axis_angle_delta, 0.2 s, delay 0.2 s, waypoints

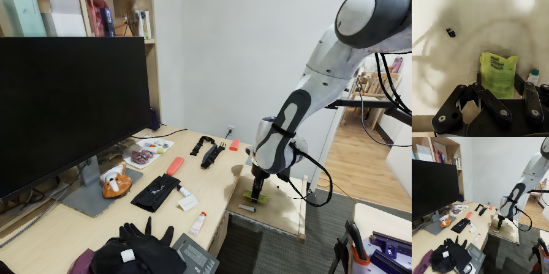R 442 -285 -56, -1 2 -100, -21 98 2, 61. Camera 267 386 550, 48 -74 -46, -82 -57 5

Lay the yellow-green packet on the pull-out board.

position: 0.5 -0.2 -0.2; rotation: -0.72 -0.27 -0.64 1.0; gripper: 2.1
